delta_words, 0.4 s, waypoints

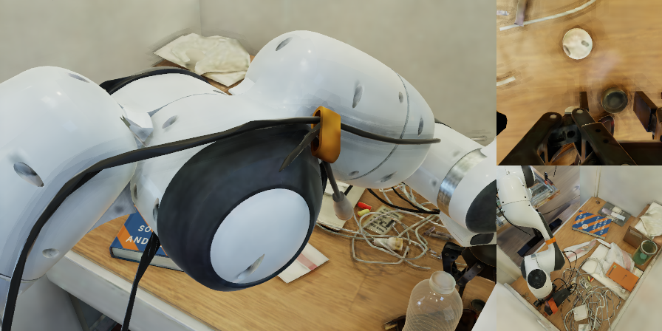R 377 645 458, 6 100 -6, 83 -8 -55, 49. Camera 662, 0 62 78, 100 0 0

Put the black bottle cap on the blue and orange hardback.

R right 5 down 2 ccw 1 tipright 1 close 1
